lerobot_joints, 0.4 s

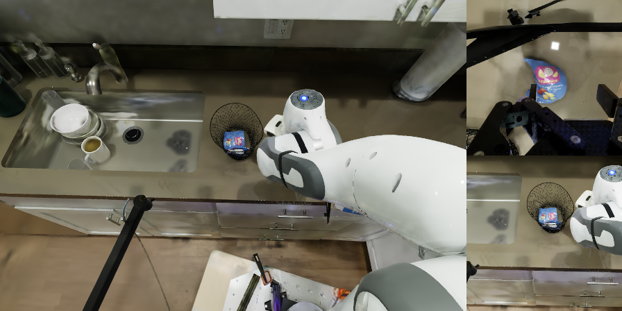R joints 68 -1 -46 -143 -9 142 -85, 438 161 60, 3 -9 -100, -91 -41 1, 76. Camera 41 236 813, 45 14 -88, 29 -96 0
{"j1.pos": 67.8, "j2.pos": -1.3, "j3.pos": -46.0, "j4.pos": -142.8, "j5.pos": -8.7, "j6.pos": 141.7, "j7.pos": -84.6, "grip.pos": 85}

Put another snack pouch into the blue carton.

{"j1.pos": 69.0, "j2.pos": 2.7, "j3.pos": -45.2, "j4.pos": -139.7, "j5.pos": -2.8, "j6.pos": 142.0, "j7.pos": -90.7, "grip.pos": 86}
